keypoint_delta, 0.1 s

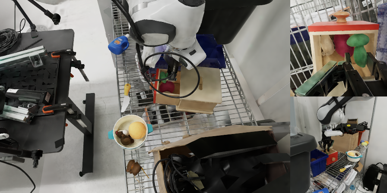R 94 602 397, 0 100 6, 13 -6 99, 32. Camera 713, -1 89 45, 100 1 0

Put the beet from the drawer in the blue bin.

R500503500501499505500500497
